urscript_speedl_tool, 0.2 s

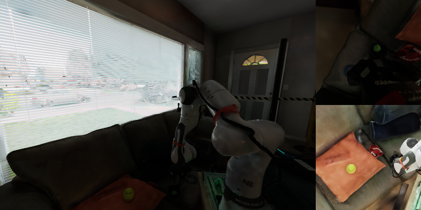R 140 726 839, -1 100 -4, -100 -1 8, 37. Camera 833, 0 17 99, 100 1 0

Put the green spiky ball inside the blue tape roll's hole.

speedl(in_tool([0.015, 0.026, -0.006, 0.01, -0.07, -0.11]), a=5)
rq_move(147)
